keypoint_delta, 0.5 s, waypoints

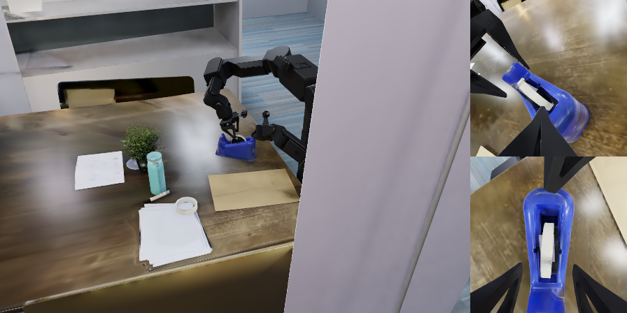R 0 1095 1809, 40 91 -9, -27 2 -96, 55. L 88 1088 1779, -62 50 61, 78 45 43, 0. Camera 1228, 0 56 83, 100 0 0

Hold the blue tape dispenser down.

R510522497501502500498499492 L497531507502502501502503501
